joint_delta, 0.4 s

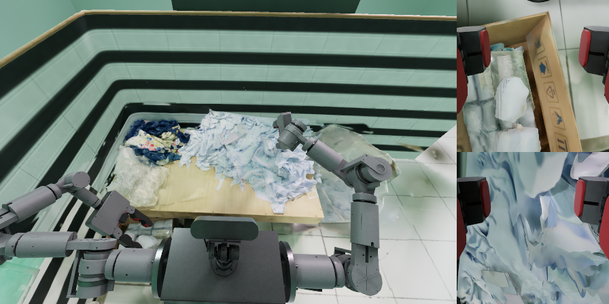R joints 20 80 0 -61 -106 -80 -48, 747 -294 581, 62 -5 -78, -78 -17 -61, 106. L joints -113 15 136 -119 -124 69 89, 194 440 372, -19 -45 -87, -98 17 12, 106. Camera -113 -12 1471, 63 1 -78, 3 -100 1

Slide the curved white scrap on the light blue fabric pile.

R503516501512498491512501 L502499499499500502498499
